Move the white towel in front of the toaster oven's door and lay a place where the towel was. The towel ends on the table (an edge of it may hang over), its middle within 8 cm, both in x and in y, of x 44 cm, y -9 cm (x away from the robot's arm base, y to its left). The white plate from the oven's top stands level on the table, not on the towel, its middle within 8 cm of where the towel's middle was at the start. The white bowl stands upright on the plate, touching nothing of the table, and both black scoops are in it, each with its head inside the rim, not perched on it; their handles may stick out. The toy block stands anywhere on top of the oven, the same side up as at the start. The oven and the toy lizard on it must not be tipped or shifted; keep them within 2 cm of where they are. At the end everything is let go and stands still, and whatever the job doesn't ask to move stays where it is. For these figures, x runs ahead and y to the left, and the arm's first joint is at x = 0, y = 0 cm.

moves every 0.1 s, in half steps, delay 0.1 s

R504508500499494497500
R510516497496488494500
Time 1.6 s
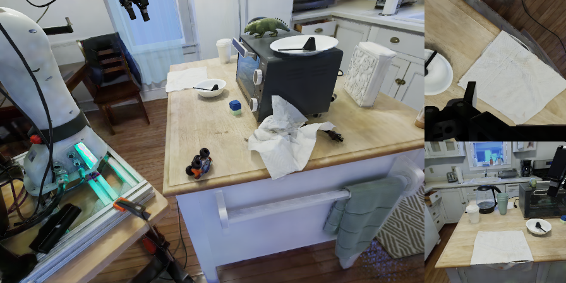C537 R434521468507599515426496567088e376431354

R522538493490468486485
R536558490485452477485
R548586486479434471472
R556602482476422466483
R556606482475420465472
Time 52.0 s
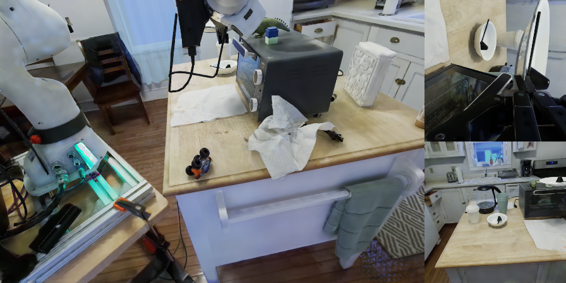C537 R505525423491542590498409542003e412430368

R401536630500490496498
R416550635500492496498
R428560637499492497498
R439570642501492498498
R450576648503490499498
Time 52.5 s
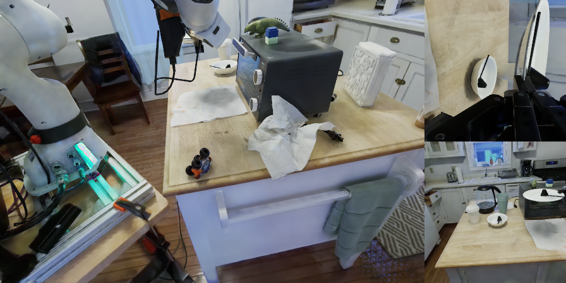C537 R483537448485545588493410544003e405429375

R458580653504490500498
R462584659508490503498
R467582665509490503498
R472580673511490504498
R477578677512492502498
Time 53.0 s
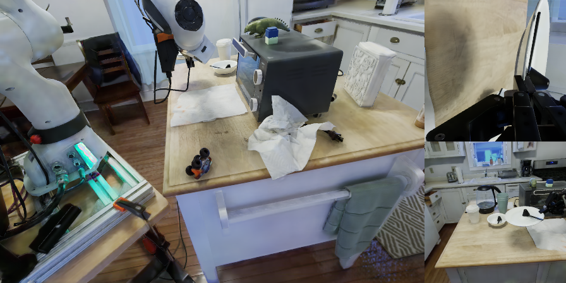C537 R470556470481549585489413548003e418433378

R478578680513492505498
R482574668513494505498
R489570656513494505498
R502566627508498503498
R514562601502502501498
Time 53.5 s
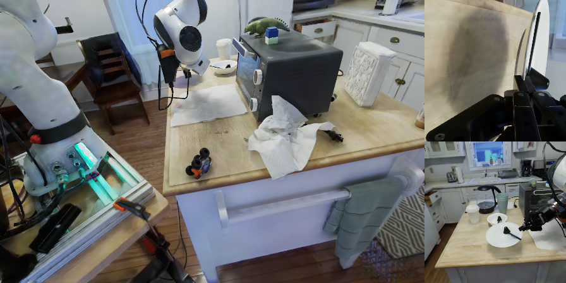C537 R461574492474549583486413547003e440445385

R523554575498504499498
R525546558498504499498
R526532550498506499498
R524524545
R523520541500504500498
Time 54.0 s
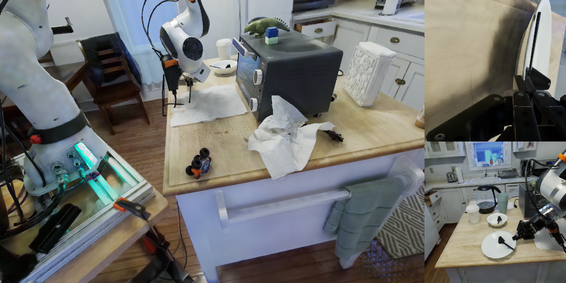C537 R460587498474554580484416552003e449454392

R521522535
R518518532
R516514532
R517510530
R515508529
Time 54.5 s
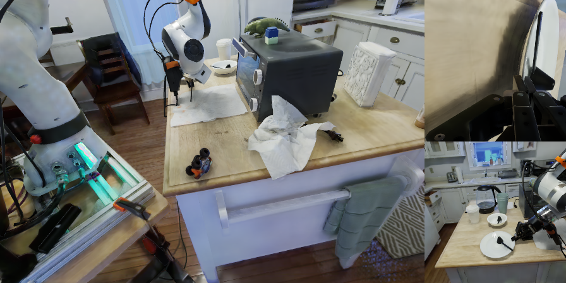C537 R461588499475555580484416552004e450456393

R516508527
R516508527
R514508525
R509504521
R508502514
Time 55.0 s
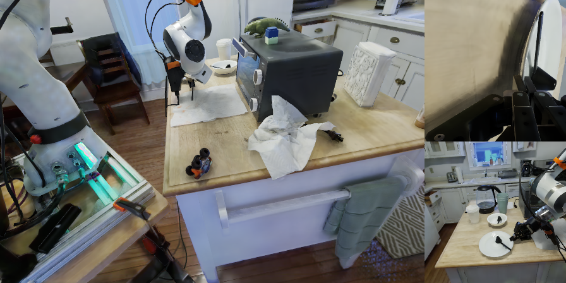C537 R462589501475555580484416553004e451458394

R505498510
R502498505
R500496504
R501496503
hold
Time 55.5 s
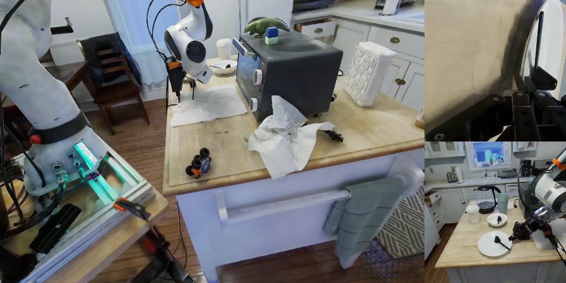C537 R463590503476555580484416552004e452459394

hold
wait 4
R498498499500502500514
R498498499500502500513
R498496499500500500511
R497492503
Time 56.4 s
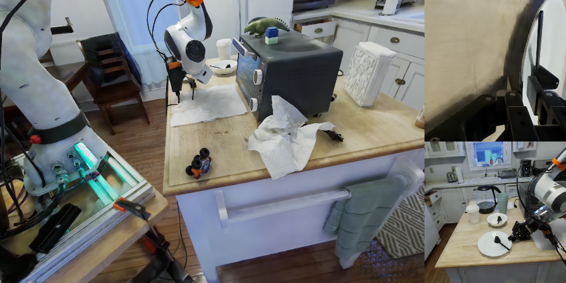C537 R463591503477556580485417554016e452459394

R497492503
R497492503
R499492502
R500494500
R500494500
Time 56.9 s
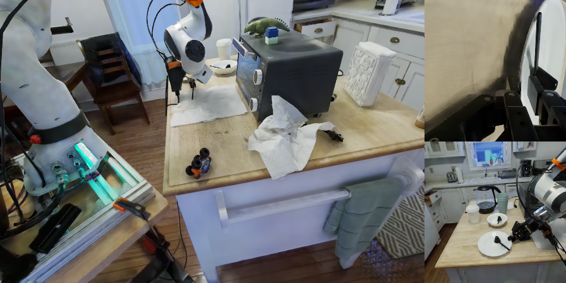C537 R463590503476555580485417553016e452459394

R500494500
R500494500
R502488490
R505484481
R508468467
R509456452
R504428455
R497402463
R486408480488496491505
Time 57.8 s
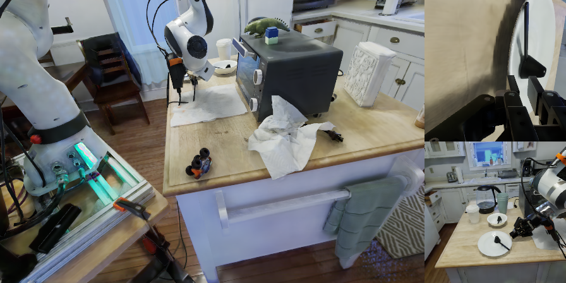C537 R466584500477554581485416552016e449455392

R479426494477492481505
R473452503466488470511
R474476507456486462507
R475490514454486457511
R480496518455488455506
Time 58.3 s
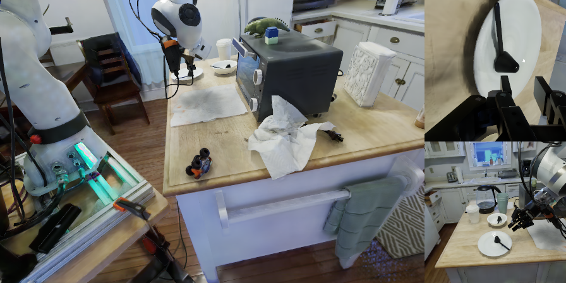C537 R464573502480568571471427562029e436445393

R488498521455488455511
R494500521457490454507
R497500520457490454511
R495500519457490454506
R492498521459490455511
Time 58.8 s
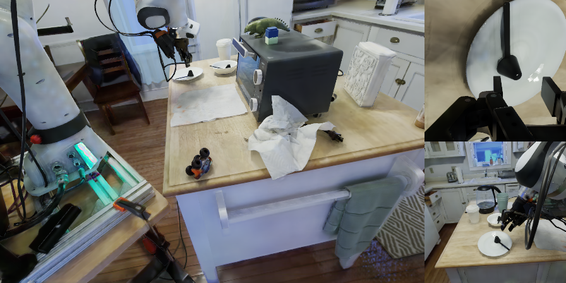C537 R461573508496588547448457574046e422442403

R494496523459490455507
R494498523463490461511
R498500523466490466506
R506504519472492472506
R513510516478494479500
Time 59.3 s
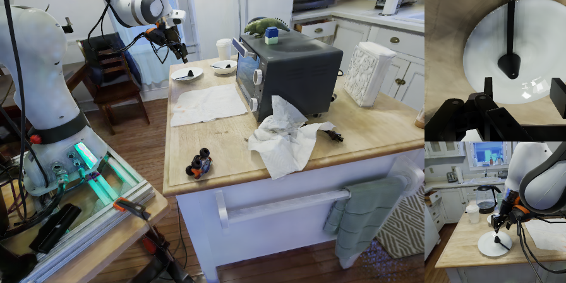C537 R457571512516595527437489577059e406442411

R517516511486496486500
R516518508490496492500
R516518504491498495500
R512516502493498495500
R508514503493496495500
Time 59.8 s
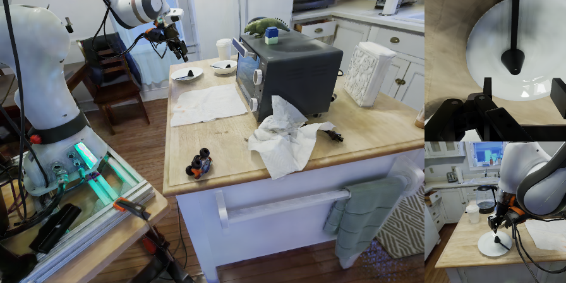C537 R459571513522595522436497576060e403443414

R504512506495496496500
R500508504
R501504503
hold
hold
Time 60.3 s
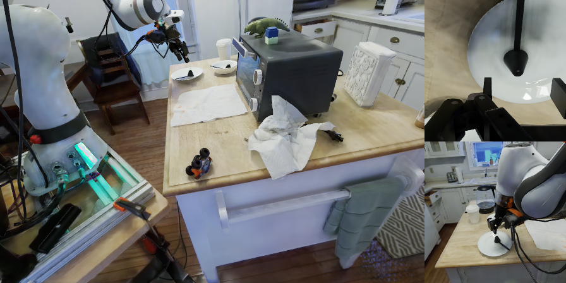C537 R459572514523595520434500575060e403444416

hold
hold
hold
hold
hold
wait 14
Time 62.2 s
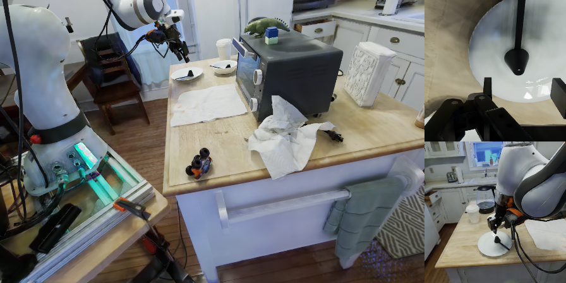C537 R460572514523595520434500575060e403444416

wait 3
R500510504
R500520506
R501544513
R506568519
R512580526
R520584533
R527580538504502500492
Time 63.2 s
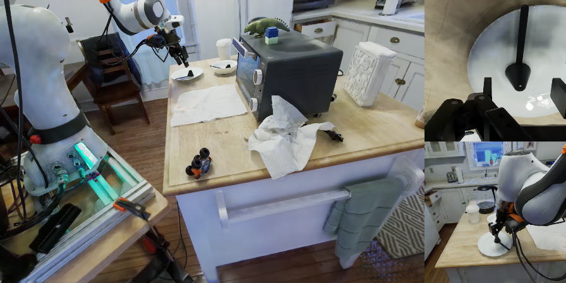C537 R458577512523596518434502575060e403446418

R528576540506504500492
R526564539506504500492
R522552538507502498500
R519536535507502498500
R514526531506502500500
